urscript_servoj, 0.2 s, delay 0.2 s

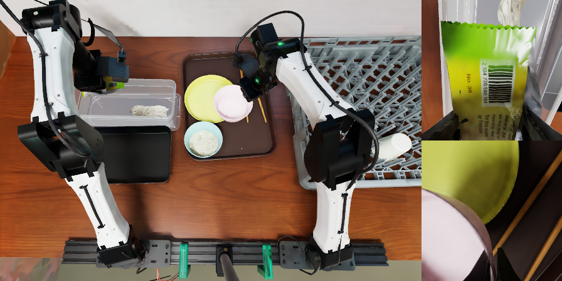R joints 19 132 116 -63 -13 -15, 462 -71 96, 12 26 -96, 58 -80 -15, 4. L joints 13 135 139 -91 1 96, 450 352 165, 7 0 -100, -99 -12 -7, 42. Camera 64 36 792, 33 1 -94, 1 -100 0
servoj([0.3294, 2.2972, 2.0192, -1.0931, -0.2222, -0.2702]) # right
rq_move(243) # right
servoj([0.2218, 2.3547, 2.4267, -1.5913, 0.0207, 1.6749]) # left
rq_move(138) # left

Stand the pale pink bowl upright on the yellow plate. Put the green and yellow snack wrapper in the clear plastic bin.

servoj([0.4069, 2.5081, 2.3663, -1.1536, -0.1395, 0.0546]) # right
rq_move(255) # right
servoj([0.2592, 2.3393, 2.2314, -1.4488, -0.0015, 1.8533]) # left
rq_move(255) # left
